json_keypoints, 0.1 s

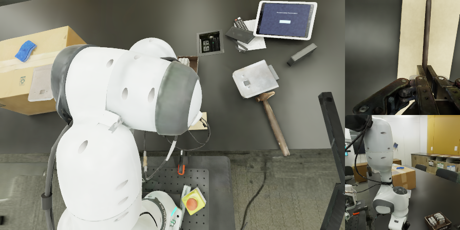R 383 -69 49, -4 10 -99, 99 10 -3, 10. Camera 147 -203 954, 28 20 -94, 3 -98 -20
{"arm": {"points": [387.2, -80.3, 168.0, 368.0, -70.0, 49.0, 397.5, -67.1, 48.2]}}

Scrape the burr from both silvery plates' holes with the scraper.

{"arm": {"points": [386.4, -79.0, 158.7, 375.5, -68.7, 39.2, 395.5, -68.0, 39.1]}}
